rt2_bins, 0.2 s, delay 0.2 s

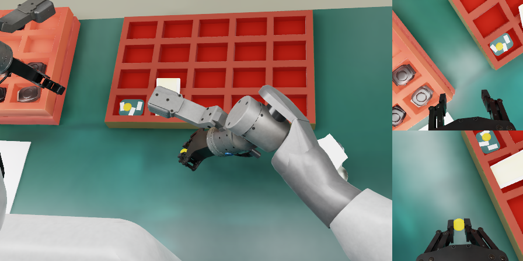R 342 -20 71, 15 59 -80, 95 -31 -5, 17. L 458 267 142, 22 -13 -97, -49 -87 0, 59. Camera 19 -203 874, 41 19 -89, 9 -98 -16

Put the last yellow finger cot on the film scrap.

0 148 158 130 137 125 119 204 128 128 128 128 128 128 44
